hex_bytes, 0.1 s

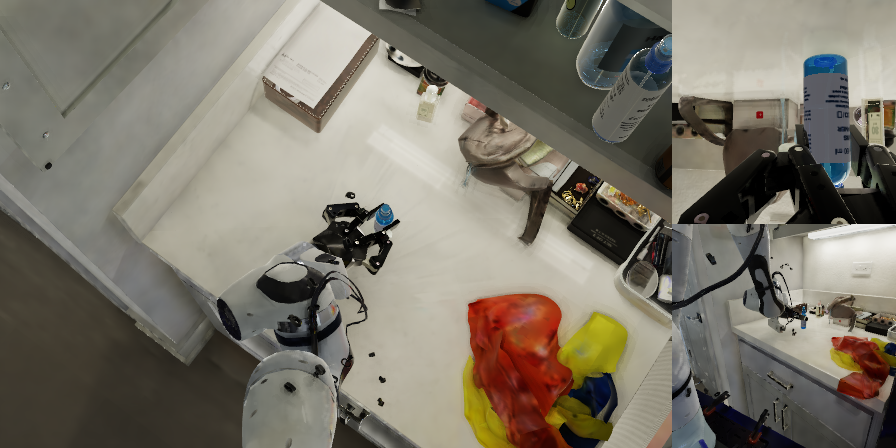R 83 1478 455, 70 41 58, -64 0 77, 31. Camera 1539, 0 96 29, 100 0 0

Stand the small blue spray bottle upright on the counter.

7E87FE7FE8027F0801FF1
